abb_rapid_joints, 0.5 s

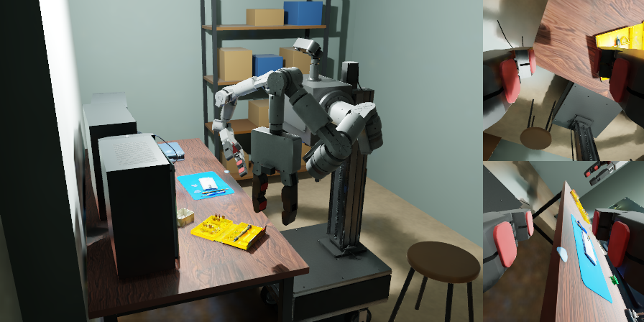R joints -42 36 -63 -39 47 -104 -41, 228 -367 37, 22 96 -18, 60 1 80, 106. L joints -160 -55 129 -105 -82 131 -85, 379 458 174, -1 -1 -100, 39 -92 1, 106. Camera 935 1680 852, -32 -88 -34, -94 34 0
T_ROB_R: MoveAbsJ [-42.0,36.5,-62.6,-39.4,47.5,-103.9,-40.6], vmax, fine, tool0;
T_ROB_R: g_MoveTo 106.0;
T_ROB_L: MoveAbsJ [-160.0,-55.2,129.4,-104.7,-81.6,130.7,-85.1], vmax, fine, tool0;
T_ROB_L: g_MoveTo 106.0;

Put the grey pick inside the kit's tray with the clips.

T_ROB_R: MoveAbsJ [-43.1,38.4,-56.9,-31.0,42.7,-105.2,-58.0], vmax, fine, tool0;
T_ROB_R: g_MoveTo 105.6;
T_ROB_L: g_MoveTo 105.7;
